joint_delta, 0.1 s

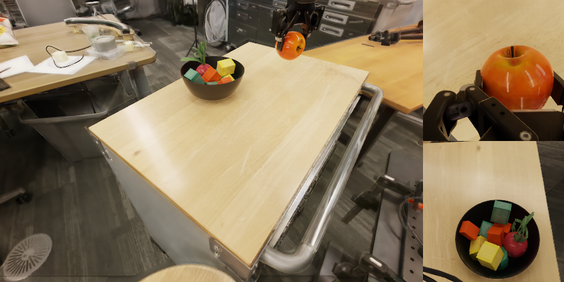R joints -21 19 -2 -107 1 125 8, 575 -238 81, -1 1 -100, 52 85 0, 72. Camera 359 392 313, 46 -54 -70, -78 -63 -2

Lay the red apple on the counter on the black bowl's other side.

R488535497521497523468460
